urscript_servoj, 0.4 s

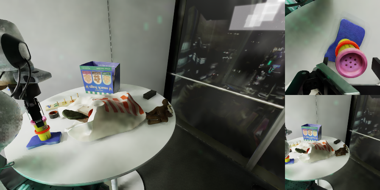R joints 57 -29 -18 -168 -15 139 75, 233 208 106, 0 -1 -100, 38 93 -1, 75. Camera 33 -321 426, 84 33 -43, 39 -92 4
servoj([0.9971, -0.5039, -0.3148, -2.9408, -0.2597, 2.4218, 1.3080])
rq_move(37)

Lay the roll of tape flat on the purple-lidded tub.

servoj([1.0188, -0.5480, -0.3020, -2.8593, -0.2339, 2.2989, 1.3178])
rq_move(38)
